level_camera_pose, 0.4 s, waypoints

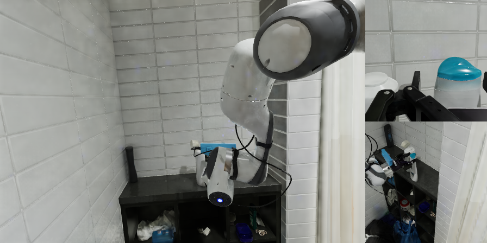R 171 254 825, 23 -19 95, 97 2 -23, 79. Camera 738, -1 13 99, 100 7 0
R543564456523481595597502477079

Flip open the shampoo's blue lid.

R544559453513472595599500487079
